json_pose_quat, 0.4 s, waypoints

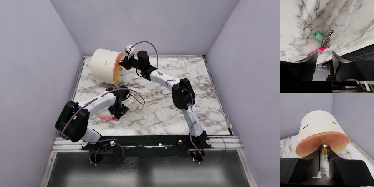R 500 162 215, 50 87 -6, 87 -50 -1, 18. L 174 204 42, -1 2 -100, -71 -71 0, 50. Camera -113 44 852, 49 -1 -87, -1 -100 0
{"right": {"position": [0.500, 0.162, 0.215], "rotation": [0.345, -0.632, -0.363, -0.591], "gripper": 0.018}, "left": {"position": [0.174, 0.204, 0.042], "rotation": [0.006, -0.923, 0.384, 0.010], "gripper": 0.050}}

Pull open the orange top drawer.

{"right": {"position": [0.483, 0.114, 0.215], "rotation": [0.345, -0.634, -0.364, -0.589], "gripper": 0.005}}
